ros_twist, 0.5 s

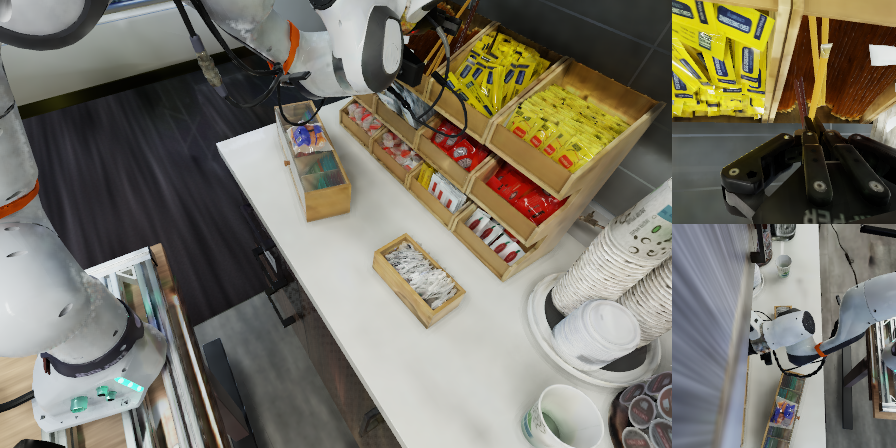R 770 168 390, 88 22 -42, -25 97 0, 5. Camera 226 -392 708, 29 55 -78, 88 -47 0

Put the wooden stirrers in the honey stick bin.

twist: {linear: {x: -0.001, y: 0.000, z: -0.040}, angular: {x: 0.00, y: 0.00, z: 0.00}}
gripper: {position: 0.000}
